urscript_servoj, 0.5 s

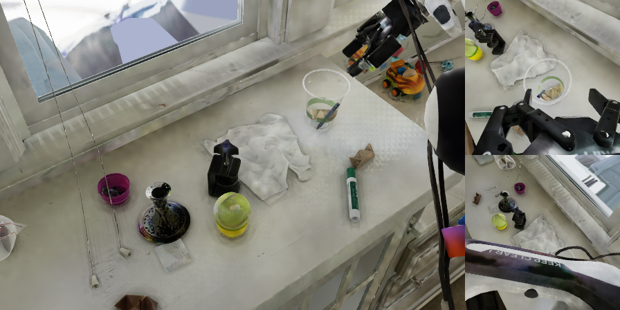R joints -6 26 -30 -85 52 88 80, 629 -158 140, 16 66 -74, 86 -46 -22, 88. Camera -6 360 744, 62 -26 -74, -39 -92 0
servoj([-0.1060, 0.4525, -0.5250, -1.4876, 0.9010, 1.5313, 1.3962])
rq_move(0)

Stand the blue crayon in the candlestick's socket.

servoj([0.1392, 0.2716, -0.5752, -1.6555, 0.5738, 1.7554, 1.8286])
rq_move(1)
